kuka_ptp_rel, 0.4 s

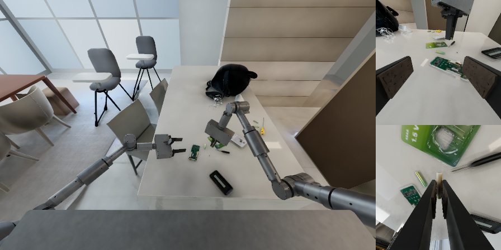R joints 136 -109 -76 -69 8 103 55, 570 -156 62, 3 14 -99, -61 -79 -12, 7. L joints 66 105 -76 -69 -86 44 82, 563 41 68, 26 -92 -28, -96 -28 0, 77. Torso joints 397. Base. Camera 84 1 718, 71 0 -70, 0 -100 0

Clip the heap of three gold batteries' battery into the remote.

R: PTP_REL {A1 13.52, A2 -0.25, A3 -19.53, A4 15.23, A5 11.35, A6 -3.88, A7 2.16}
R: GRIP(0.0)
L: GRIP(78.0)
SET_base({forward 0.0, left 0.0, turn_left 0.16})
